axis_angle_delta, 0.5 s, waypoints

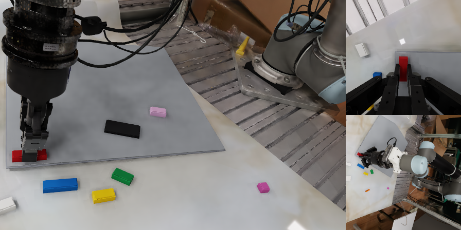R 672 -50 25, 13 5 -99, -40 -91 -10, 15. Camera 833 290 427, -65 -45 -61, -70 67 25

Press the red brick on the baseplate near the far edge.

position: -0.4 -0.1 0.1; rotation: 0.33 -0.94 0.00 4.5; gripper: 0.0
